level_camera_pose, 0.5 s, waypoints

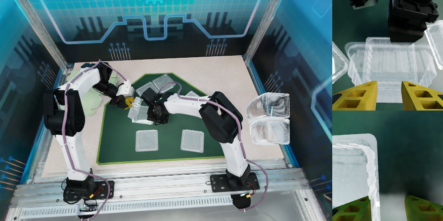R -54 803 456, -20 95 25, 96 25 -14, 31. L -167 712 492, 69 72 -11, -15 -1 -99, 25. Camera 824, 0 85 53, 100 0 0
R486701364480595525596525486031 L458678373569572489485499401025

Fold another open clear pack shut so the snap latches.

R484693367475592528594530487032 L458678373569571489485499401025
